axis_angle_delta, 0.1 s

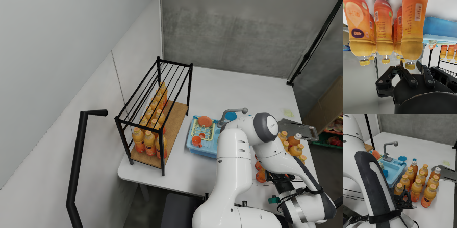R 395 -299 196, 98 17 -13, -17 99 -1, 52. Camera -149 173 1152, 65 9 -76, 13 -99 0

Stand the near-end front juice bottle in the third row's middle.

position: -1.6 -0.3 3.0; rotation: 0.23 0.42 -0.88 1.1; gripper: 5.2
